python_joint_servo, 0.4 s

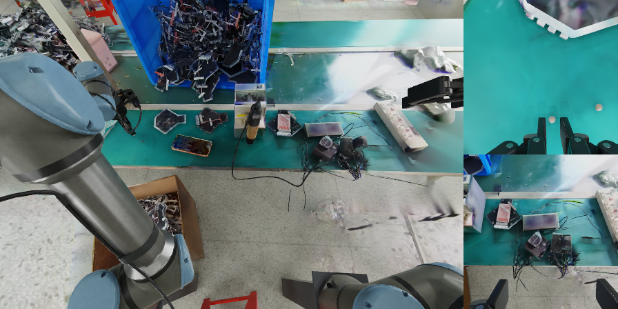R joints -72 -54 -111 -79 83 15, 374 -365 427, 47 0 -88, 1 -100 1, 88. L joints -60 -117 -102 -49 92 80, 583 488 32, 0 1 -100, -77 -64 0, 18. Camera 71 -4 738, 49 6 -87, 5 -100 -4
right.servo_j([-1.263, -0.947, -1.930, -1.381, 1.446, 0.254])
right.gripper.move(0.088)
left.servo_j([-1.053, -2.050, -1.788, -0.862, 1.600, 1.395])
left.gripper.move(0.018)

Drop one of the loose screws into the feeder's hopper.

left.servo_j([-1.052, -2.061, -1.793, -0.848, 1.601, 1.396])
